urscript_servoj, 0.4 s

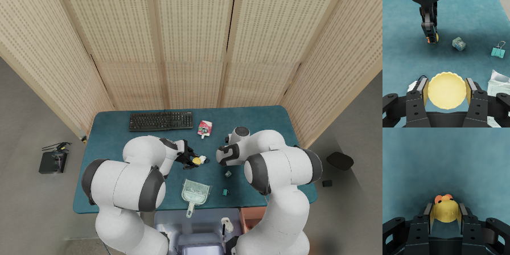R joints 11 19 -3 -140 2 159 -45, 475 -182 29, -1 -1 -100, 11 -99 1, 28. L joints -20 2 8 -149 -80 134 96, 414 34 137, 7 -74 -67, -100 -8 -1, 44. Camera -89 45 1193, 57 2 -82, 5 -100 1
servoj([0.1920, 0.3246, -0.0454, -2.4516, 0.0306, 2.7676, -0.7770]) # right
rq_move(170) # right
servoj([-0.3540, 0.0376, 0.1403, -2.5976, -1.4016, 2.3309, 1.6730]) # left
rq_move(123) # left

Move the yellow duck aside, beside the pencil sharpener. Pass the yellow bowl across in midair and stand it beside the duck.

servoj([0.1884, 0.3182, -0.0408, -2.4550, 0.0388, 2.7678, -0.7796]) # right
rq_move(254) # right
servoj([-0.3675, 0.0502, 0.1332, -2.5768, -1.4120, 2.3521, 1.6421]) # left
rq_move(244) # left
